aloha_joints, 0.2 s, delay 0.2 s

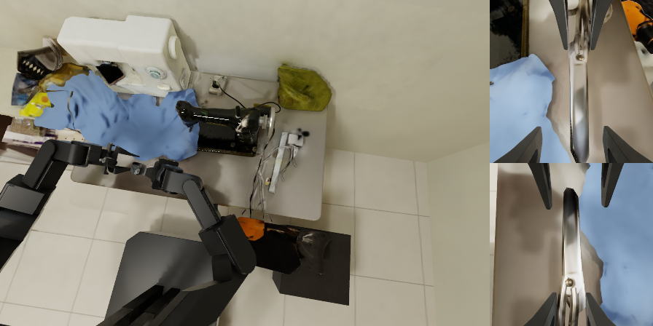R joints -42 26 42 -89 -41 47 56, 466 -40 120, 27 64 -72, 96 -12 25, 21. L joints 44 -22 -33 75 33 -72 -41, 481 51 122, 12 -75 -65, -96 9 -27, 45. Camera 328 -378 891, 27 4 -96, 15 -99 0
[0.775, -0.388, -0.576, 1.306, 0.568, -1.258, -0.719, 0.45, -0.731, 0.449, 0.727, -1.552, -0.707, 0.816, 0.974, 0.21]

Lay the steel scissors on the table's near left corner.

[0.781, -0.378, -0.616, 1.294, 0.549, -1.237, -0.671, 0.00, -0.731, 0.449, 0.727, -1.552, -0.707, 0.817, 0.974, 0.00]
